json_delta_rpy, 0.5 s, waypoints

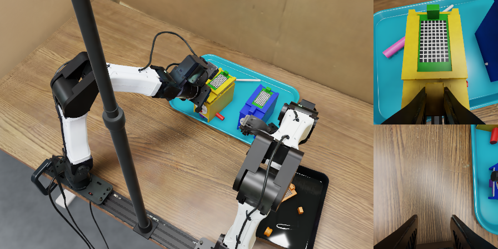R 310 -165 123, -1 52 -86, 100 0 -1, 31. L 426 60 132, 68 -15 -72, -21 -98 0, 16. Camera -259 -285 1067, 48 29 -83, 51 -86 -1

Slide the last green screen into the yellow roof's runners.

{"right": {"position": {"x": 0.0, "y": 0.2, "z": 0.1}, "rotation": {"roll": 0.1, "pitch": 0.0, "yaw": 0.0}}, "left": {"position": {"x": 0.5, "y": -0.4, "z": -10.8}, "rotation": {"roll": 0.1, "pitch": 0.1, "yaw": 0.1}, "grip": 0.00}}
